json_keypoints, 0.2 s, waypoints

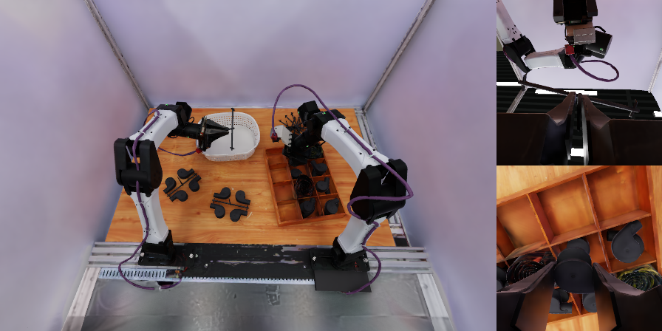R 342 -155 140, 7 43 -90, 99 -14 1, 40. L 378 101 258, -8 -98 -18, 99 -10 9, 4. Camera -110 -2 853, 51 3 -86, 2 -100 -2
{"right": {"points": [333.5, -207.4, 247.9, 312.4, -151.0, 139.8, 372.0, -159.5, 140.5]}, "left": {"points": [387.8, 218.9, 279.7, 390.1, 100.1, 259.3, 366.6, 102.3, 257.1]}}

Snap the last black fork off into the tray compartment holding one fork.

{"right": {"points": [332.0, -220.2, 203.6, 329.3, -173.7, 92.6, 349.1, -176.8, 92.6]}, "left": {"points": [386.4, 218.1, 278.4, 387.5, 99.3, 258.9, 367.7, 101.1, 257.0]}}
